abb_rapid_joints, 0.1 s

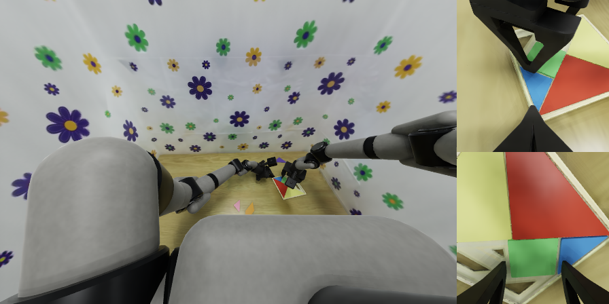R joints -63 42 -98 -67 -31 -25 -29, 442 -262 18, 4 7 -100, 54 84 8, 50. L joints -19 3 -47 -63 -6 -1 -51, 460 -183 17, -10 -85 -52, -99 12 0, 0. Torso joints 640. Base. Camera 64 60 624, 69 0 -72, 0 -100 0
T_ROB_R: MoveAbsJ [-63.3,42.1,-97.6,-67.0,-31.4,-24.7,-29.0], vmax, fine, tool0;
T_ROB_R: g_MoveTo 50.1;
T_ROB_L: MoveAbsJ [-18.9,3.0,-46.8,-63.3,-6.3,-1.0,-50.8], vmax, fine, tool0;
T_ROB_L: g_MoveTo 0.0;
Set_torso [640.0];
Set_base [0.0,0.0,0.0];

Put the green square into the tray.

T_ROB_R: MoveAbsJ [-63.3,41.5,-97.3,-66.7,-31.5,-24.7,-29.0], vmax, fine, tool0;
T_ROB_R: g_MoveTo 50.9;
T_ROB_L: MoveAbsJ [-19.0,3.2,-47.1,-63.5,-6.2,-0.2,-50.7], vmax, fine, tool0;
Set_base [-0.1,0.0,0.0];
